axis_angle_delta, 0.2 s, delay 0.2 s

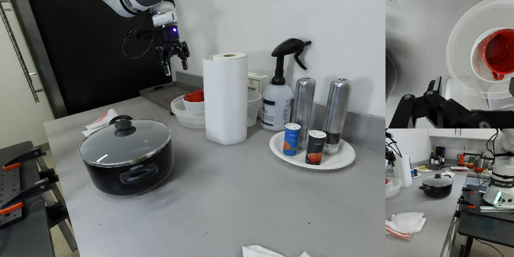R 712 60 215, 4 -18 -98, 98 18 0, 88. Camera 262 -668 396, 50 74 -44, 80 -59 -9

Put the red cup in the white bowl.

position: -1.5 -0.2 0.9; rotation: 0.15 0.63 0.76 0.3; gripper: 8.7
